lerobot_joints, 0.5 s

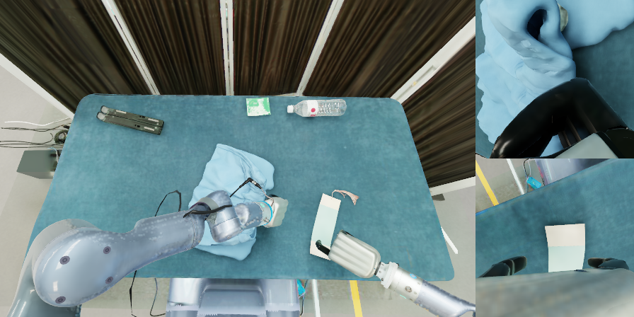R joints 27 -67 -13 -73 -125 72 -18, 256 -303 66, 0 1 -100, 34 94 1, 78, tips -21 80 133, -31 145 140, -33 76 90, -45 76 72, -61 78 61. L joints -105 -92 -12 -69 58 -13 51, 362 -63 72, 20 51 -83, -10 -84 -54, 13, tips -6 96 107, 10 115 137, 18 75 89, 32 78 73, 50 79 67. Camera 272 -7 751, 36 1 -93, 2 -100 0
{"right_j1.pos": 27.1, "right_j2.pos": -66.5, "right_j3.pos": -13.2, "right_j4.pos": -72.5, "right_j5.pos": -125.1, "right_j6.pos": 72.2, "right_j7.pos": -17.6, "right_grip.pos": 80, "right_thumb_x.pos": -21.1, "right_thumb_y.pos": 79.8, "right_thumb_z.pos": 133.1, "right_index_x.pos": -30.8, "right_index_y.pos": 145.4, "right_index_z.pos": 140.0, "right_middle_x.pos": -33.1, "right_middle_y.pos": 75.9, "right_middle_z.pos": 90.3, "right_ring_x.pos": -44.9, "right_ring_y.pos": 76.1, "right_ring_z.pos": 71.8, "right_little_x.pos": -60.6, "right_little_y.pos": 77.8, "right_little_z.pos": 61.5, "left_j1.pos": -105.2, "left_j2.pos": -91.6, "left_j3.pos": -12.0, "left_j4.pos": -68.5, "left_j5.pos": 57.6, "left_j6.pos": -12.7, "left_j7.pos": 51.3, "left_grip.pos": 13, "left_thumb_x.pos": -6.5, "left_thumb_y.pos": 96.4, "left_thumb_z.pos": 107.3, "left_index_x.pos": 10.2, "left_index_y.pos": 114.7, "left_index_z.pos": 137.2, "left_middle_x.pos": 17.8, "left_middle_y.pos": 75.3, "left_middle_z.pos": 89.2, "left_ring_x.pos": 32.4, "left_ring_y.pos": 77.7, "left_ring_z.pos": 73.4, "left_little_x.pos": 50.4, "left_little_y.pos": 78.7, "left_little_z.pos": 67.2}

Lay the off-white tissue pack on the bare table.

{"right_j1.pos": 27.1, "right_j2.pos": -66.5, "right_j3.pos": -13.2, "right_j4.pos": -72.5, "right_j5.pos": -125.1, "right_j6.pos": 72.2, "right_j7.pos": -17.6, "right_grip.pos": 86, "right_thumb_x.pos": -21.0, "right_thumb_y.pos": 80.3, "right_thumb_z.pos": 132.7, "right_index_x.pos": -30.9, "right_index_y.pos": 144.9, "right_index_z.pos": 140.0, "right_middle_x.pos": -33.1, "right_middle_y.pos": 75.9, "right_middle_z.pos": 90.3, "right_ring_x.pos": -44.9, "right_ring_y.pos": 76.1, "right_ring_z.pos": 71.8, "right_little_x.pos": -60.6, "right_little_y.pos": 77.8, "right_little_z.pos": 61.5, "left_j1.pos": -70.8, "left_j2.pos": -84.1, "left_j3.pos": -46.7, "left_j4.pos": -75.5, "left_j5.pos": 49.4, "left_j6.pos": -31.1, "left_j7.pos": 83.9, "left_grip.pos": 0, "left_thumb_x.pos": -6.7, "left_thumb_y.pos": 96.6, "left_thumb_z.pos": 106.2, "left_index_x.pos": 10.2, "left_index_y.pos": 115.0, "left_index_z.pos": 137.3, "left_middle_x.pos": 17.8, "left_middle_y.pos": 75.3, "left_middle_z.pos": 89.2, "left_ring_x.pos": 32.3, "left_ring_y.pos": 77.7, "left_ring_z.pos": 73.4, "left_little_x.pos": 50.4, "left_little_y.pos": 78.7, "left_little_z.pos": 67.1}
